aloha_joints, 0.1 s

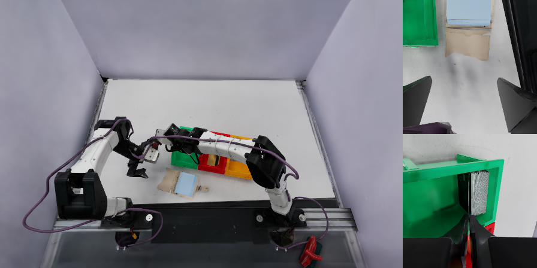R joints 60 118 92 -34 24 -30, 312 67 106, 58 21 -79, 81 -17 56, 0. L joints -1 77 56 -79 43 107, 180 213 135, -15 -67 -73, -97 23 -1, 90. Camera -169 17 957, 52 -1 -86, 0 -100 1
[-0.012, 1.350, 0.978, -1.387, 0.749, 1.862, 0.99, 1.040, 2.059, 1.611, -0.592, 0.416, -0.531, 0.01]

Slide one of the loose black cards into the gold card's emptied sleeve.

[0.070, 1.345, 0.974, -1.455, 0.730, 1.962, 0.98, 1.051, 2.021, 1.636, -0.662, 0.424, -0.520, 0.00]
